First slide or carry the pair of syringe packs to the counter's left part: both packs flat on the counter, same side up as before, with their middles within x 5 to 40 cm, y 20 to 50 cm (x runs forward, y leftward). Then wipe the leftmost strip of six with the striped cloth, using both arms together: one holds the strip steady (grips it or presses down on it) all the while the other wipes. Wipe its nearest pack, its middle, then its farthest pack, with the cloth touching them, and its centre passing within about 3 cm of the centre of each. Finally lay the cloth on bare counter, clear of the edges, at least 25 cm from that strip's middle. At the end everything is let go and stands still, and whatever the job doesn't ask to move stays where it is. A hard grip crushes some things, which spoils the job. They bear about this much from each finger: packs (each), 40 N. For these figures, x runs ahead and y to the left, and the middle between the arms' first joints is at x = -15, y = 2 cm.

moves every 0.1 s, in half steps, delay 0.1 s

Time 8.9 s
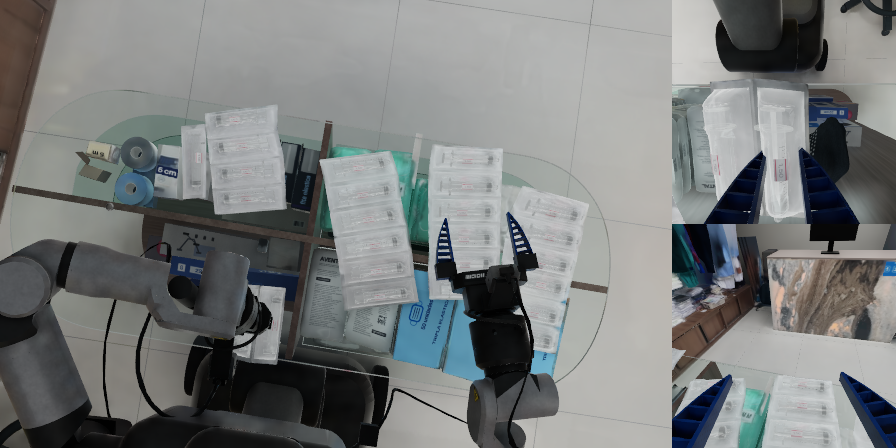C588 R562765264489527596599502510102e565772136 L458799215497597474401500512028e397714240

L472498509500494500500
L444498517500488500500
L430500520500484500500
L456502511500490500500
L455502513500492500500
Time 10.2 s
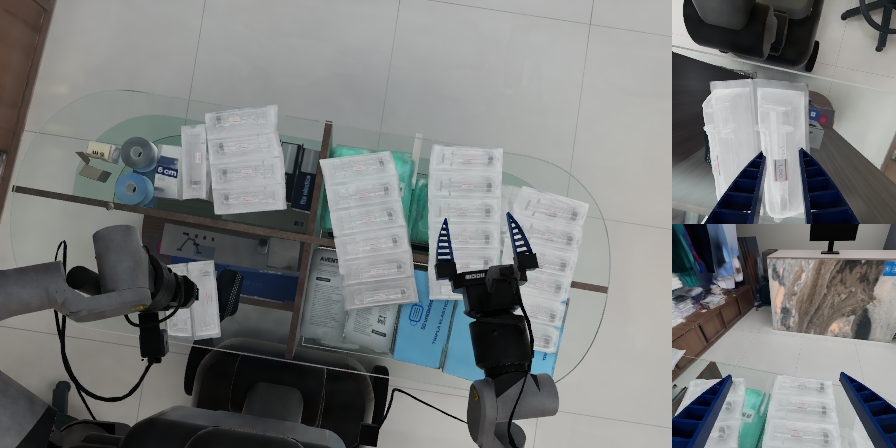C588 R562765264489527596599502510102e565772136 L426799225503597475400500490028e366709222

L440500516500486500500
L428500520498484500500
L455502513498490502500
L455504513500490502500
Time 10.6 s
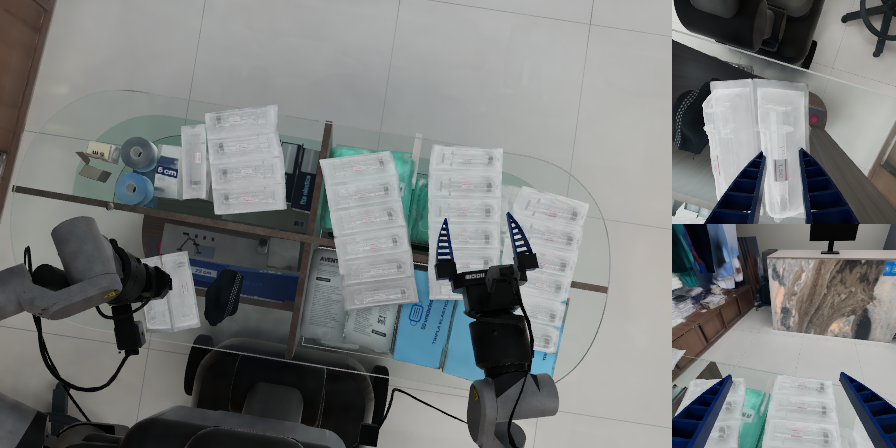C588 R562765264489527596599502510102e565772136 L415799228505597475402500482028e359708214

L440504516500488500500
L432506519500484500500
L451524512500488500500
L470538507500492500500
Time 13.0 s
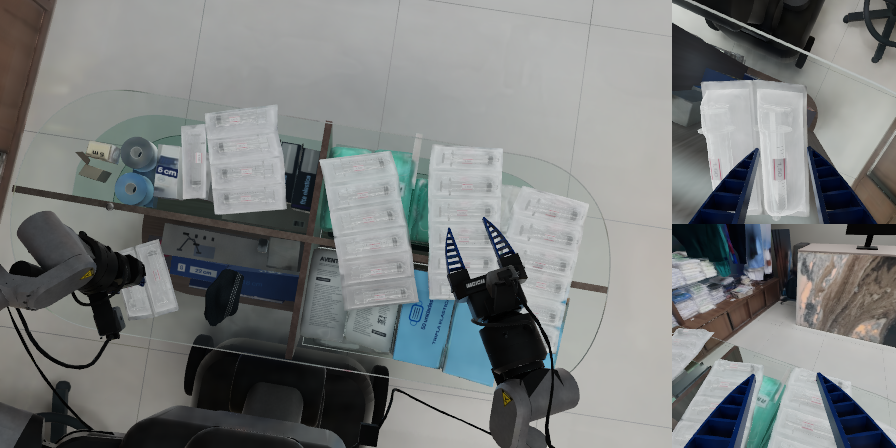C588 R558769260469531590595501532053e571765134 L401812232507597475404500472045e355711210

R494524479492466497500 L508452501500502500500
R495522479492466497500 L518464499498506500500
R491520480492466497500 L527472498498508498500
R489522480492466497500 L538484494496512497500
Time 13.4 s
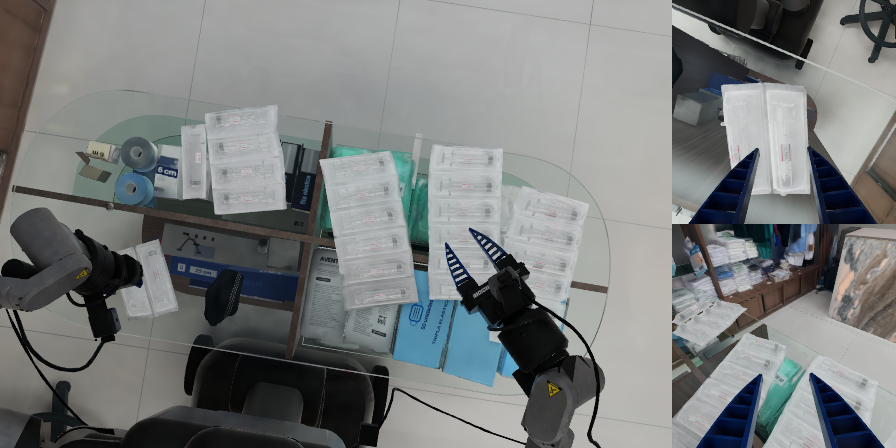C588 R556774255448537577583501555044e575761139 L403804232506596474403500474045e355709209

R487522480495464495500 L544492493494514499500
R489522480495464495500 L548496492494516499500
R489522480495464495500 L548496494494516497500
R487522480495464495500e529456542 L548496492494516499500
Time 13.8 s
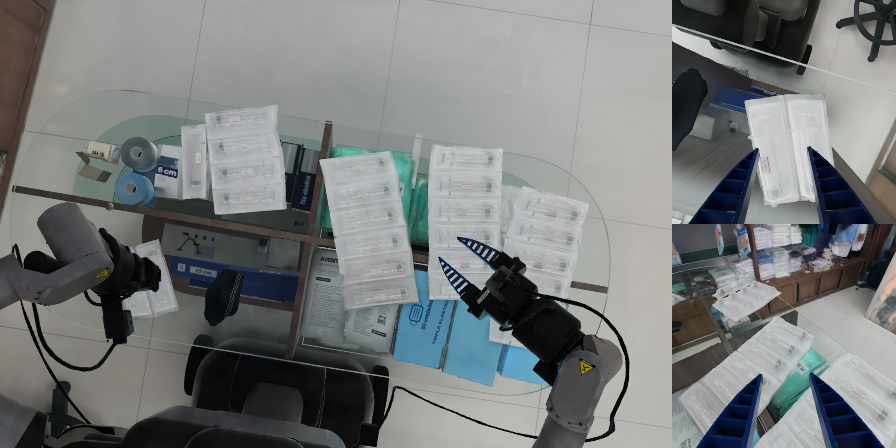C588 R553779250431542559566501575044e579758148 L411802230505595470401500484045e360710216

R487520482495466495500e531450542 L546496494494516499500
R490528476493466491500 L548496494494516499500
R488524478495464491500 L548496494494516499500
R487522480497464493500 L548496492494516499500
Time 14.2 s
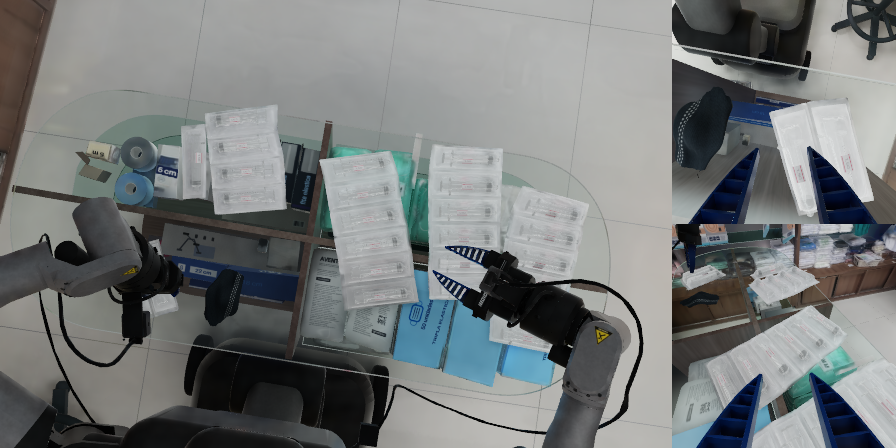C588 R550783245420547538544500590044e584751157 L420802229501594465400500495045e367712223

R487520482497464493500e521436554 L546496494496516499500
R490526476495464491500e521420554 L548496494496516499500
R494530475496464489500 L548496492494516501500
R492528476496464489500 L548496492494516501500e557490532
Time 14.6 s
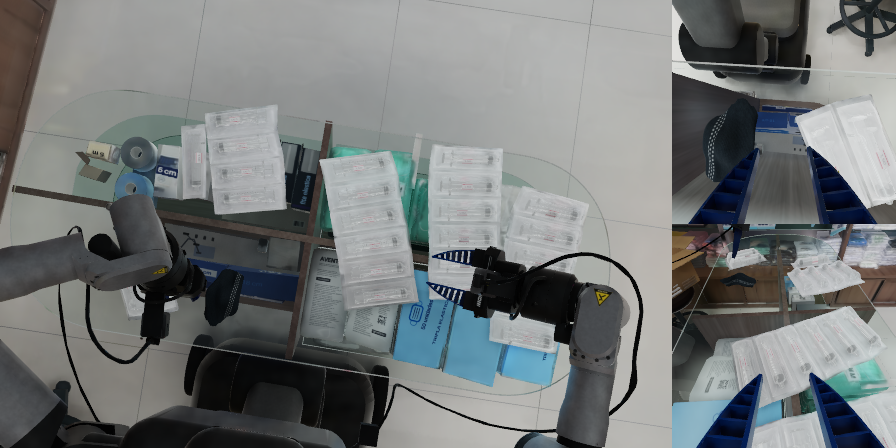C588 R546787240415550516518499598044e586740168 L430802227497592462400500507045e375714230

R490526476496464489500 L548496494494516499500e560486529
R492530474498466489500 L543500495496512501500
R493534472500468490500 L546502494496510501500
R495536479499482492500 L536504494
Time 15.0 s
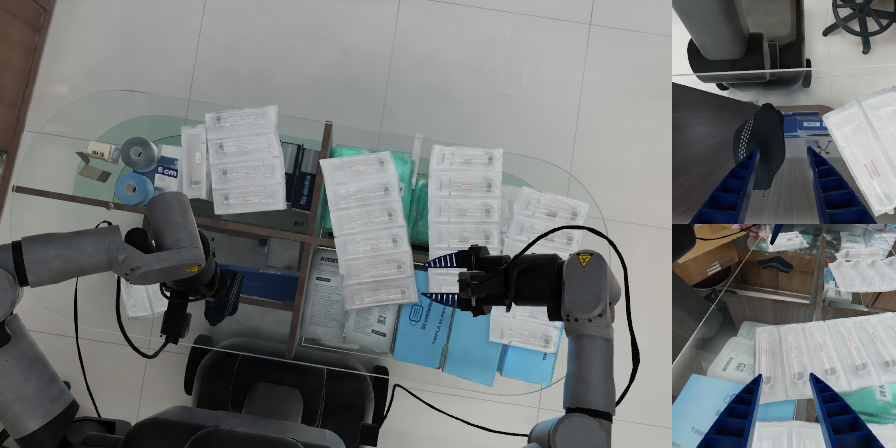C588 R543793235417555494493499600044e585729180 L439802226493591459401500517045e386713236

R492534486499494496500 L523502496
R492530488 L517500497e518482503
R492526488 L514500498e518478501
R495522491500498500500 L508500501
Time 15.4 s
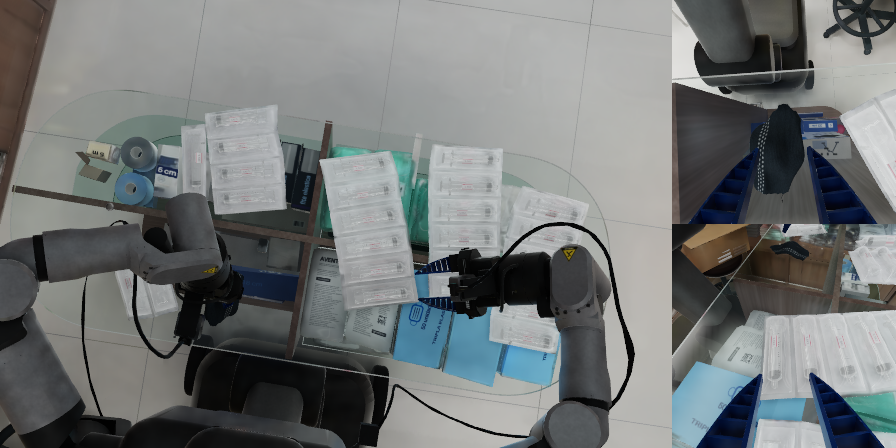C588 R542799232419557490488500599044e585728183 L444803225492590458402500519045e392713238

R495518491e497498508 L506500499
R497514493e496496510 L507500497
R499512494 L507500497
R499510496 L508500499
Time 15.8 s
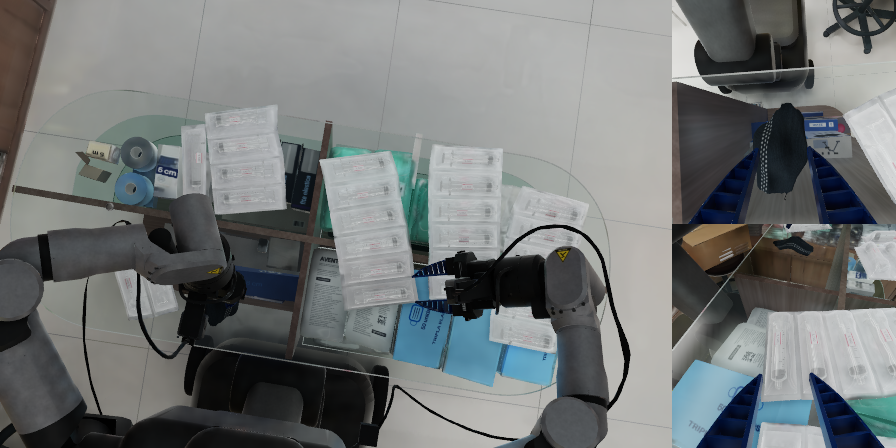C588 R541802231419557489487500599044e584728184 L445803225492590458402500519045e394712238

R497512495 L508500499
R497510495 L506500499
R496506497 L504500499
Le504488499
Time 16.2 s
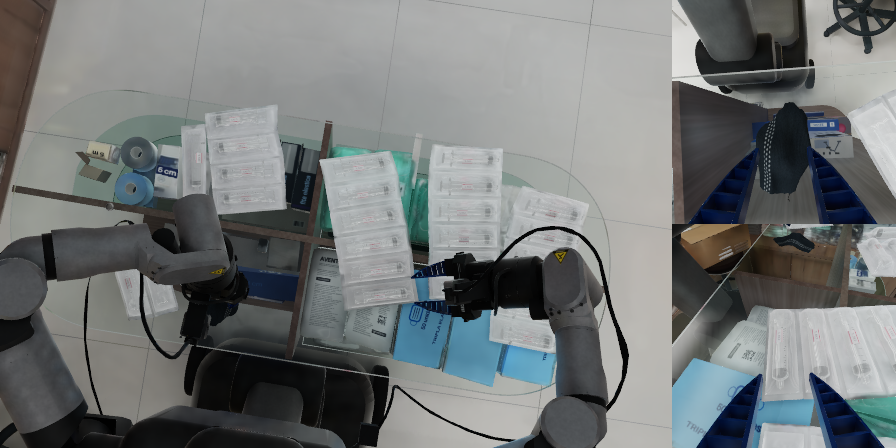C588 R541804230419558489487499599044e584729184 L446804225492590458402500519045e395712239

Le502488498
hold
hold
hold
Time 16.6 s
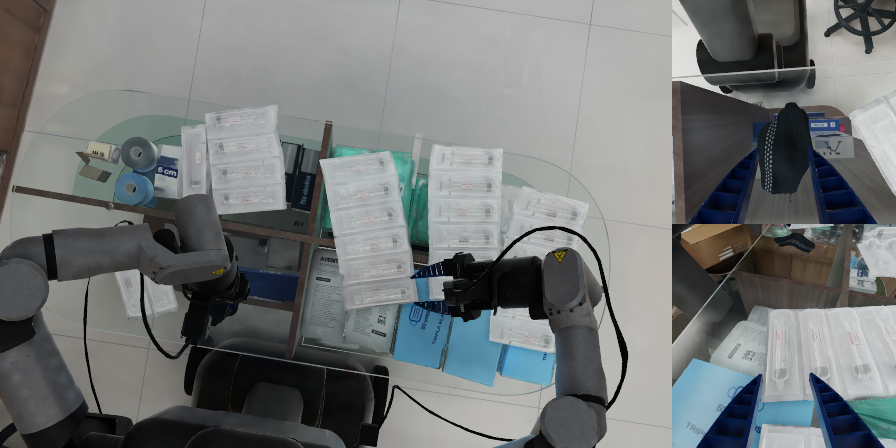C588 R541804230419558489487500599044e584729184 L446804225492590458402500519045e395711239

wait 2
R492514497 L500510500
R487524496 L500518498
R485520491 L498516498
R489518494 L498516498
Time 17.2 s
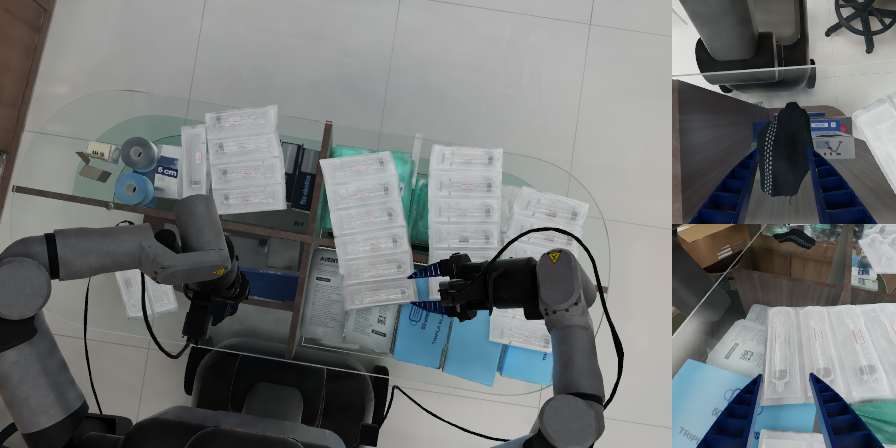C588 R539807230419558490487499599044e584730184 L446805224492590458402500518045e396712239

R490518496 L500518500
R492518497 L498518500
R496510497 L498512500
R496508499 L500510498
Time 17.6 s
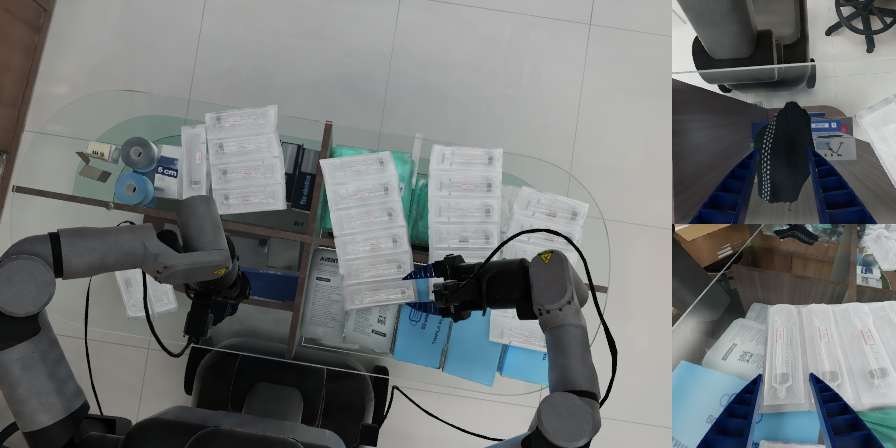C588 R538810229419557489487499599044e584732184 L446808224492590458402500518045e396714239

R496508499 L500512498
R494510497 L500512500
R494512497 L500512500
R494512497 L500512500e494516501
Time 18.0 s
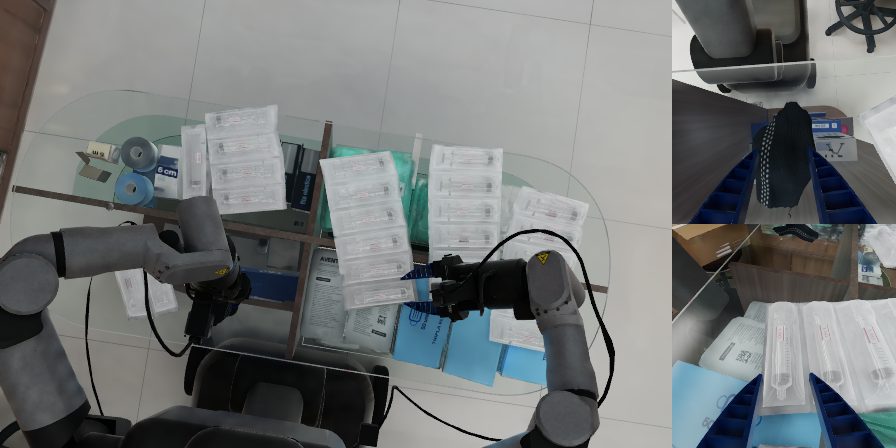C588 R537812229419557490487499599044e584732184 L446810224492590458402500518045e396715240

R498506500 L498508500e494514501
R500502500e499492506
hold
hold
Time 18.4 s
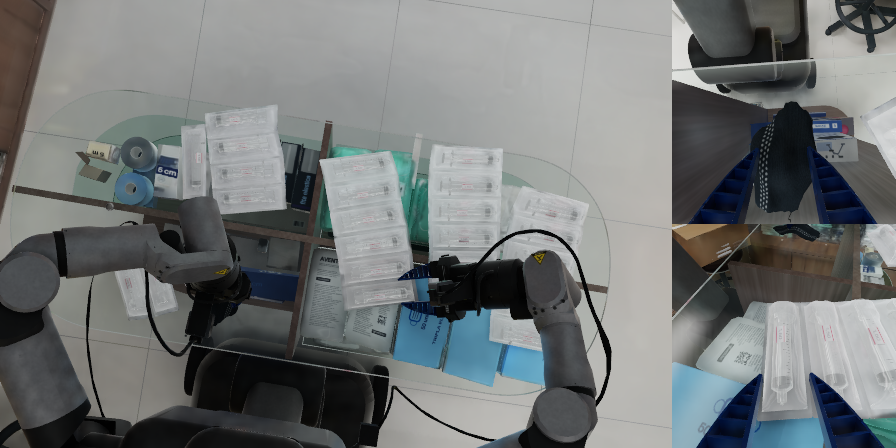C588 R536813229419557489487500599044e583733185 L446811224492590458402500519045e396717240

hold
hold
hold
hold
hold
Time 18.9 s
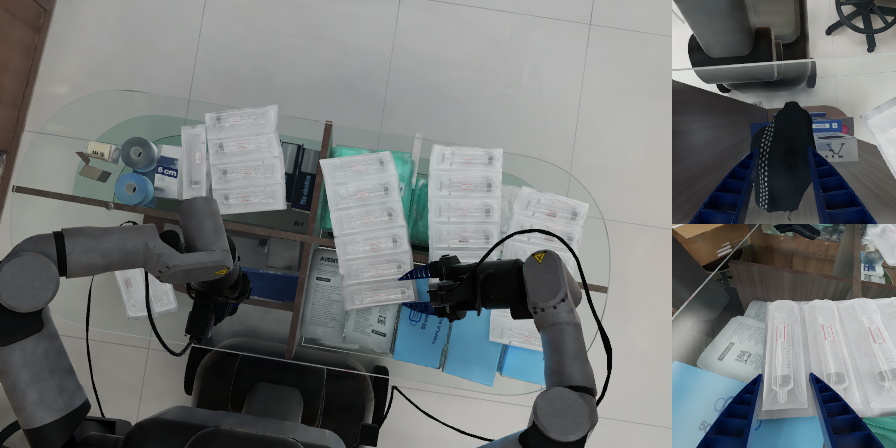C588 R536813229419557489487500599044e583732185 L446811224492590458402500519045e396717240

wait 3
R500500500500502500460 L500500500500500500494
R500500500500502500460 L500500500500500500494
R500502498500500500470 L500500500500500500488
R500502500500500500475 L500500500500500500488
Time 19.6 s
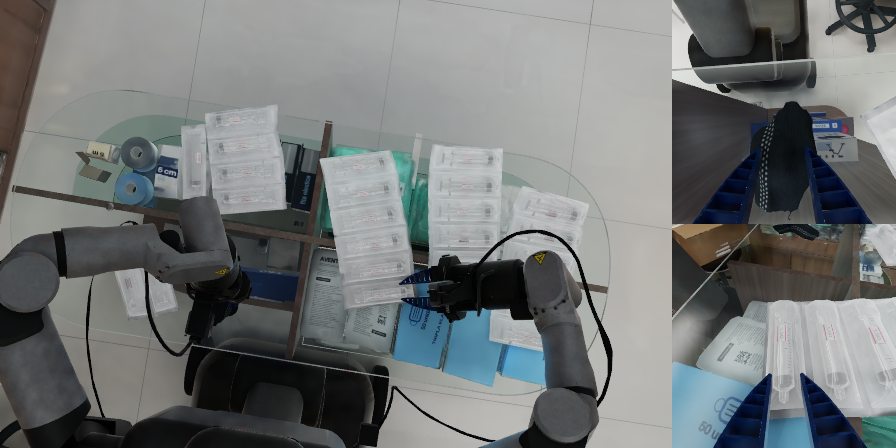C588 R536813229419558490487499599026e583732185 L446811224492590458402500519039e396717240

R500502500500500500475 L500500500500500500488
R500500500500500500475 L500500500500500500488
L500500500500500500488
L500500498500500500488
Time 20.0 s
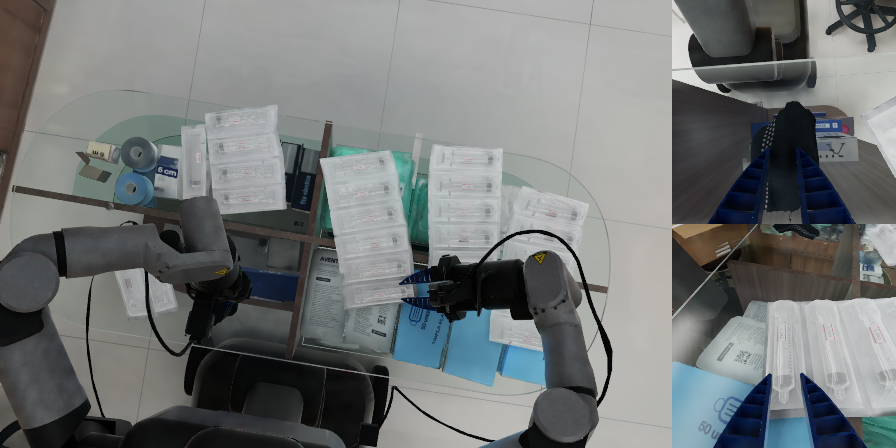C588 R536813229419558490487499599026e583732185 L446811224492590458402500519022e396717240

L500502498500500500489
L500502500500500500490
L500500500500500500491
L500500500500500500494
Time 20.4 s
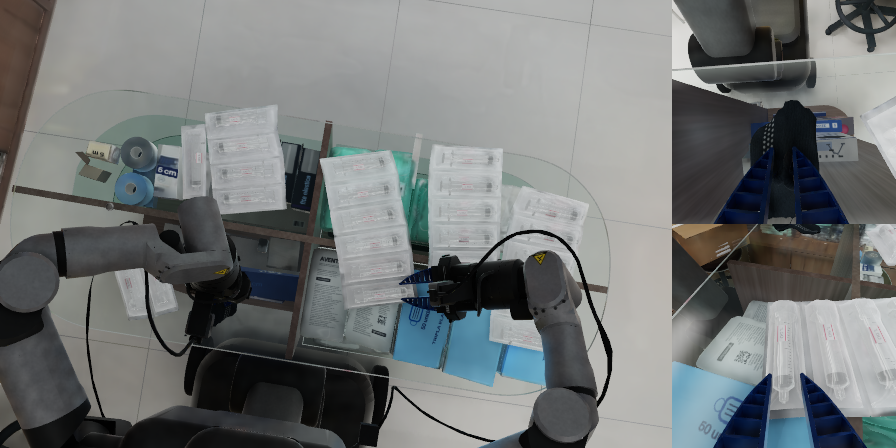C588 R536813229419558490487499599026e583732185 L446811224492590458402500519017e396717240

L500500500500500500504
L511472498500494500500
L523444498500488500500
L526434500502488498500
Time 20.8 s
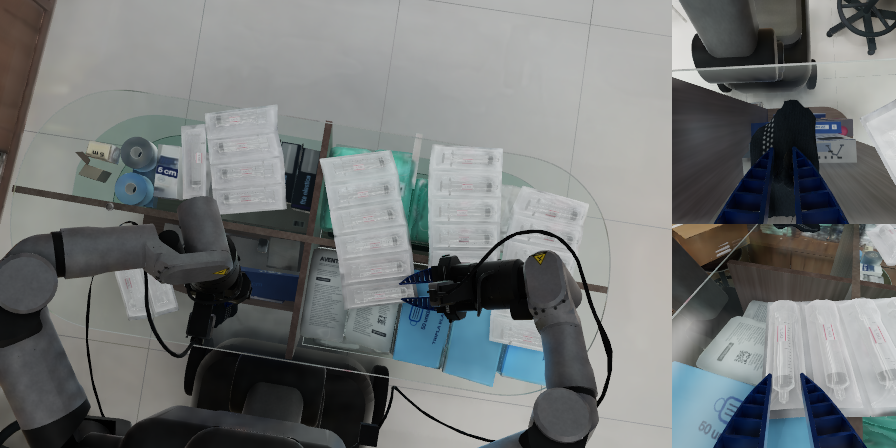C588 R536813229419558490487499599026e583732185 L447808224493590458401499515017e396715240

L516458501
L518470499500494500500
L525470498498488500500
L529470499500488498500
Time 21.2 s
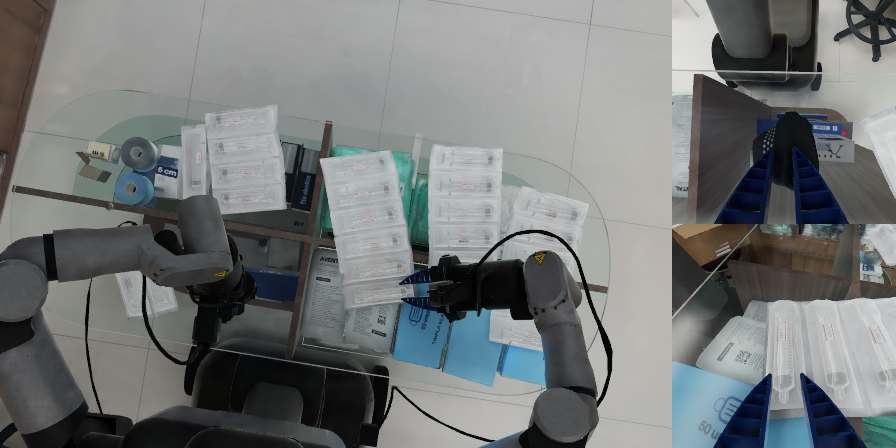C588 R536813229419558490487499599026e583732185 L451800224496591458400500508017e396711239

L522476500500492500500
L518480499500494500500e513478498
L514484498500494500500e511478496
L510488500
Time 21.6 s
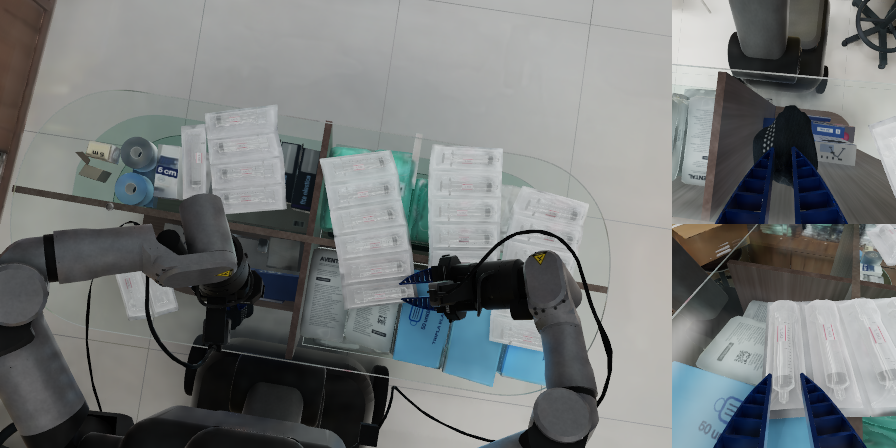C588 R536813229419558490487499599026e583732185 L456796224499591458400500502014e397708238

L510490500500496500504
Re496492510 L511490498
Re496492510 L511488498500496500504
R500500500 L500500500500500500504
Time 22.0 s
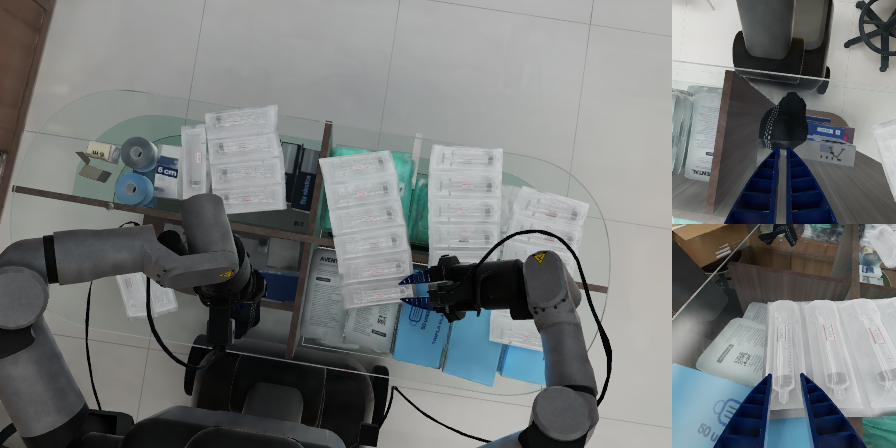C588 R536813229419557490487499599026e583731185 L457794224500591458400499499006e398706238

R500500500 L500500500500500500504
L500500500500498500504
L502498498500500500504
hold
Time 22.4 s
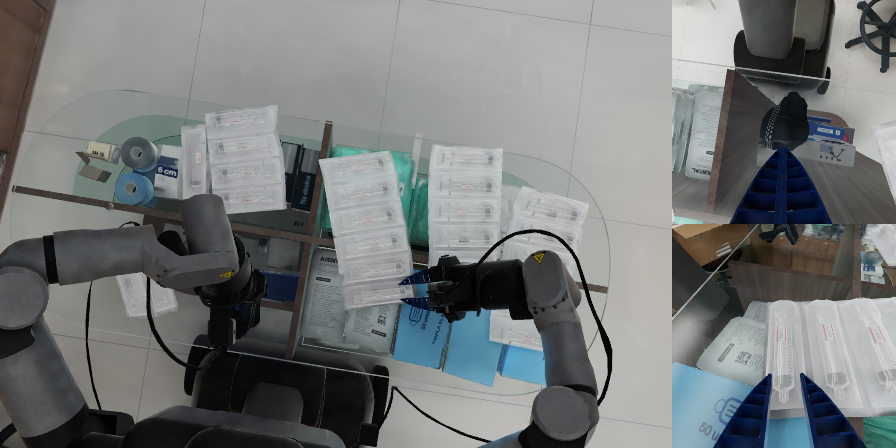C588 R536813229419558490487500599026e583731185 L457794224500591458400499498000e398706238

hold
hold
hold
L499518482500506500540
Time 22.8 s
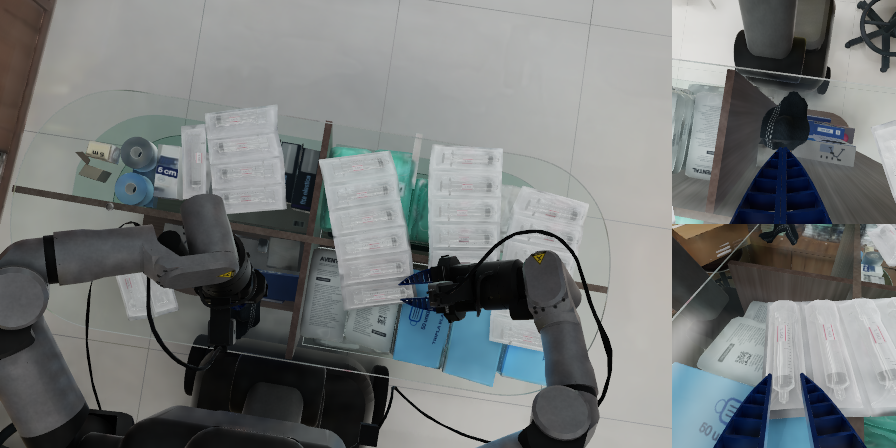C588 R536813229419557490487499599026e583731186 L457794224500591458400499498000e399706238

L499534469500512500540
L496538467498512500534
L498524477498508500515
L498522487500504500505
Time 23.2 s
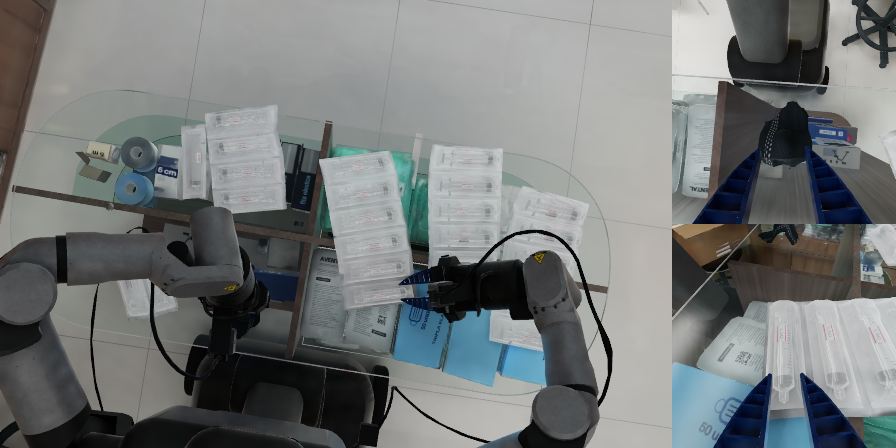C588 R536813229419557490487499599026e583731186 L457799219498591458400500505043e400708239

L499526494
L497524495
L498516498e497522504
L500514498e497522504
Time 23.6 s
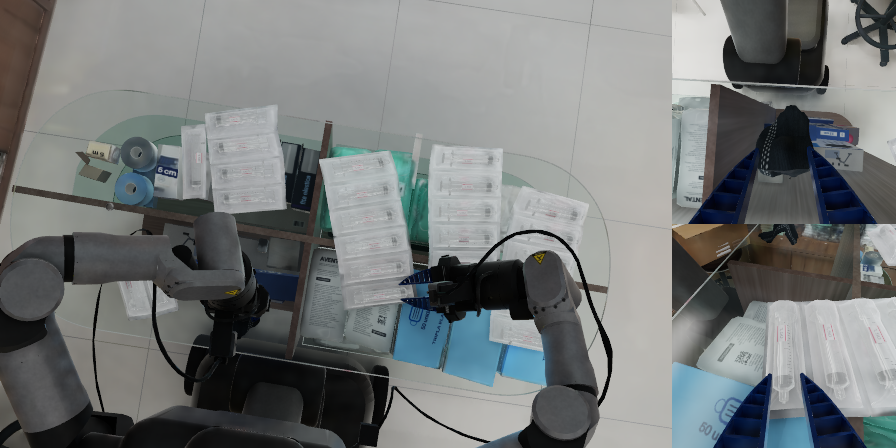C588 R536813229419557490487499599026e583731186 L457804218497591458400500506046e401710240

L502512498
L502512500
L502514502
L500514502
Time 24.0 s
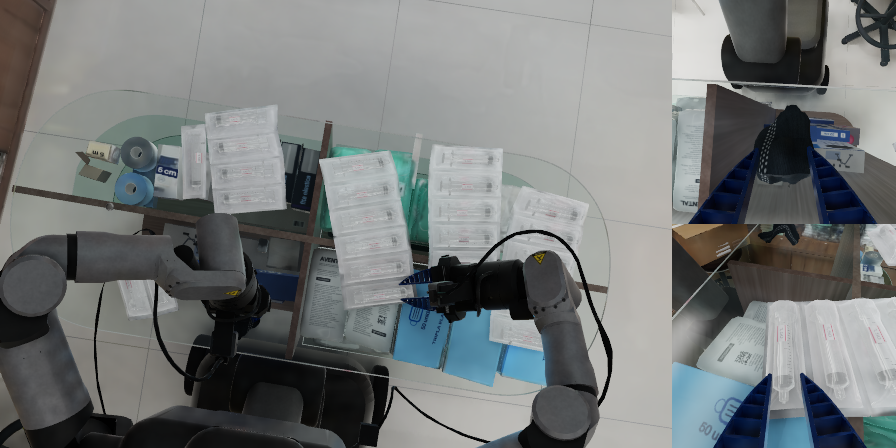C588 R536813229419557490487499599026e583731186 L457806217497591458400500506046e401713240

L500512500
L500508500
L500504502
hold
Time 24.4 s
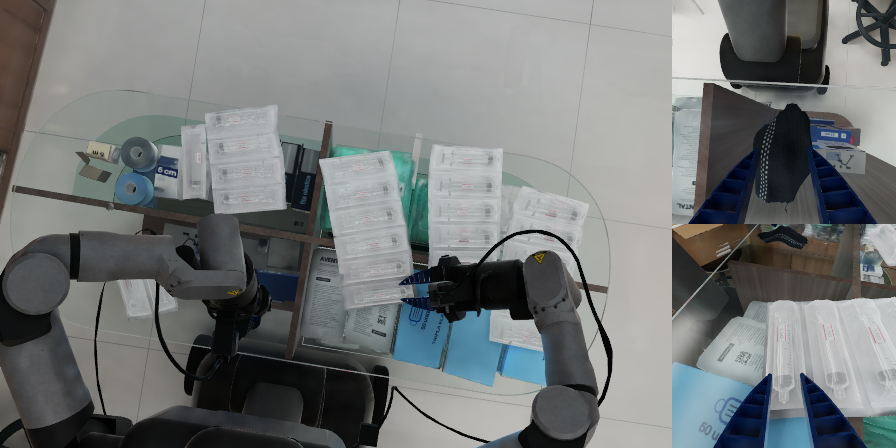C588 R536813229419557490487499599026e583731186 L457807217497591458400500506046e401714240

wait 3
L502506500500506500500
L504510499500510500500
L502508498500506500500
L500508500
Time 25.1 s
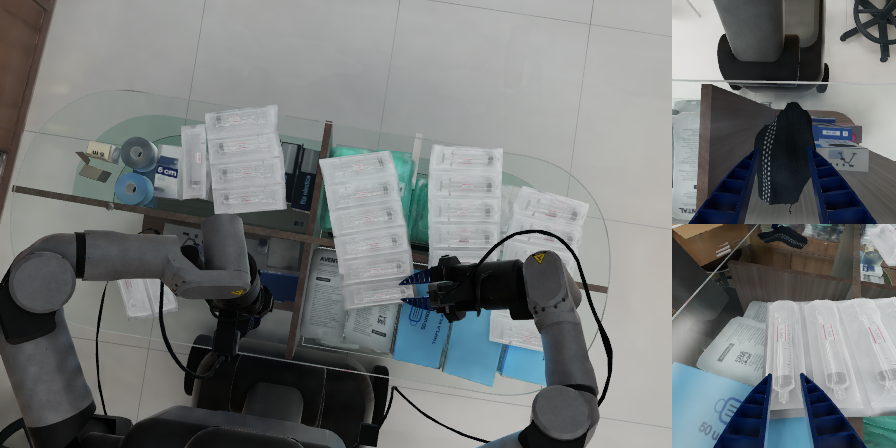C588 R536813229419557490487499599026e583731186 L458809217496591458401500510046e402715241

L500510502
L500512500
L500512500e498520502
L500510500e498520502
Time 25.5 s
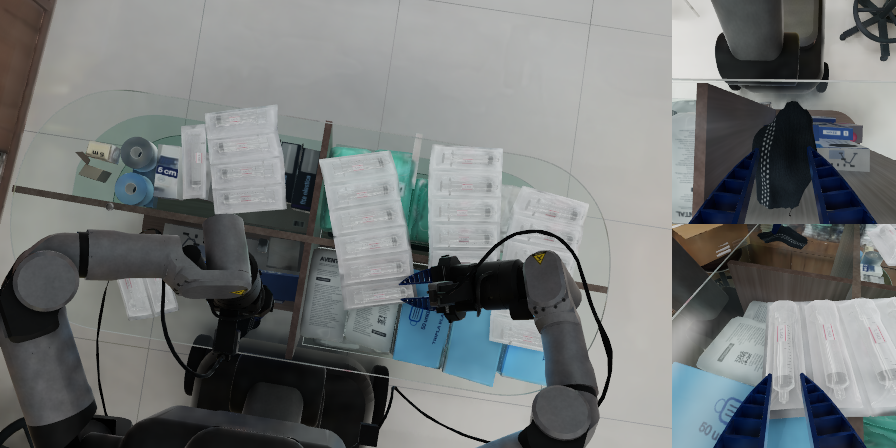C588 R536813229419557490487499599026e583731186 L457811217496591458401500511046e403716241

L502504498
hold
hold
hold
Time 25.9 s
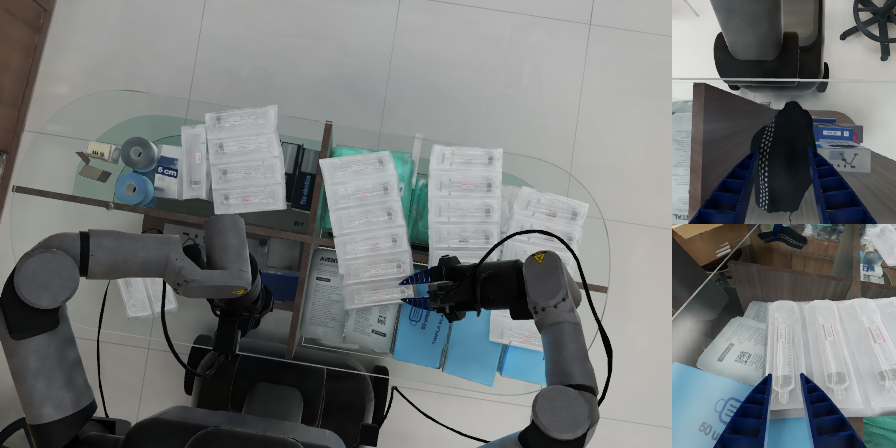C588 R536813229419557490487499599026e583731186 L457812217496591458401500510046e402718241

hold
hold
hold
hold
L500500500500500500494
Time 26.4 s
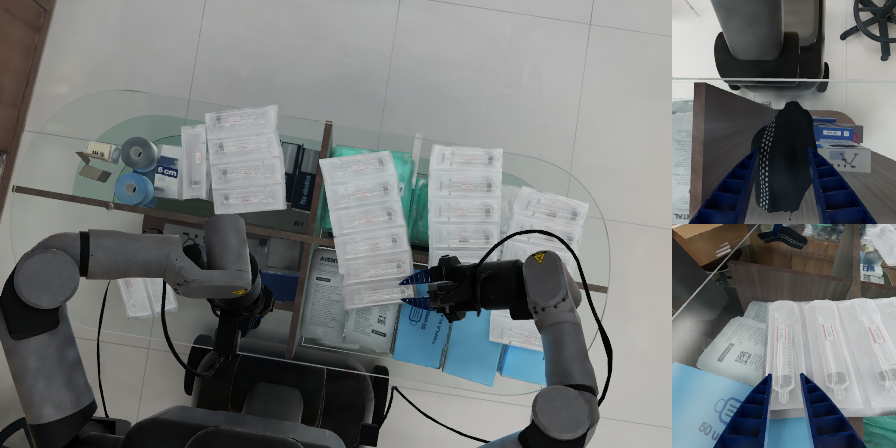C588 R536813229419557490487499599026e583731186 L457812217496591458401500510046e402718241

L500500500500500500494
L500500500500500500488
L500500500500500500488
L500500500500500500488
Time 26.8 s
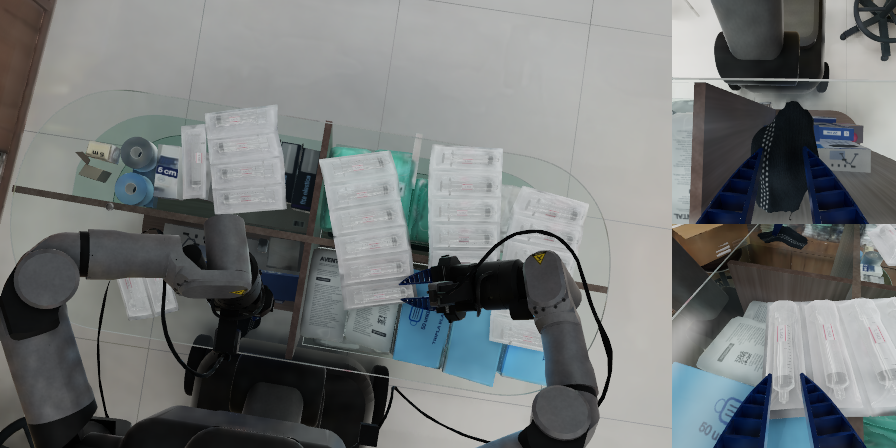C588 R536813229419557490487499599026e583731186 L458812217496591458401500510035e402718241

L500500500500500500488
L500500500500500500488
L500502500500500500488
L498502500500500500489
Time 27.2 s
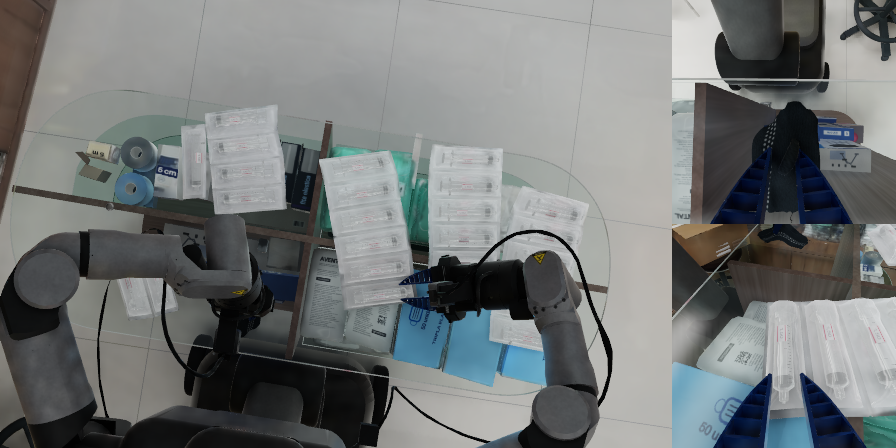C588 R536813229419558490487499599026e583731186 L458812217496591458401500511020e402718241

L498502500500500500490
L500502500500500500491
L500500500500500500494
L500500500500500500494
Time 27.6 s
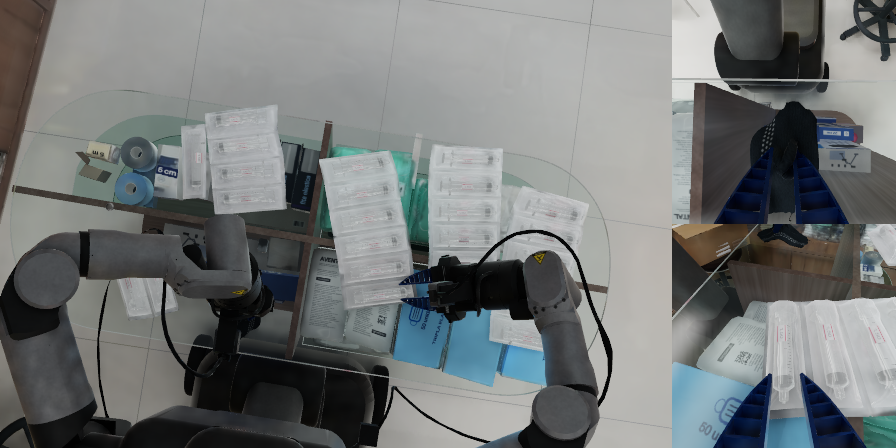C588 R536813229419557490487499599026e583731186 L458812217496591458401500511017e402718241

L500500500500500500504
hold
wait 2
L504470501500498500500
L508442501500496500500
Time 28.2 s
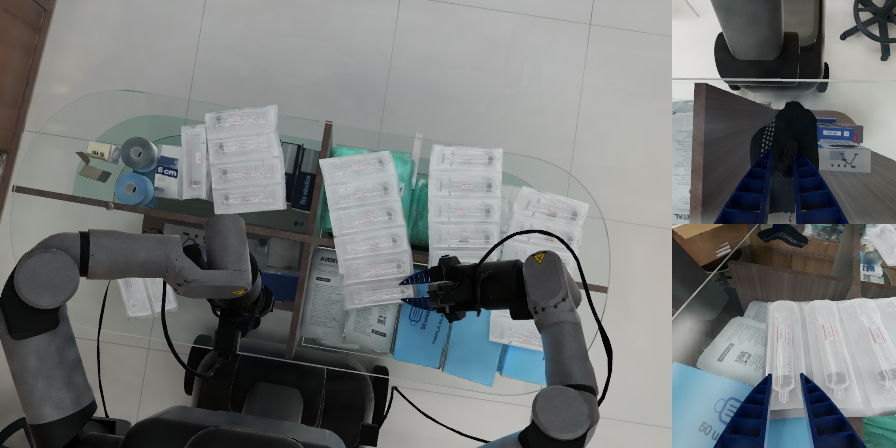C588 R536813229419558490487499599026e583731186 L457811217496591458401500510017e402718241

L528430503500486500500
L542436503500478500500
L546438504500476498500
L546438502500476498500
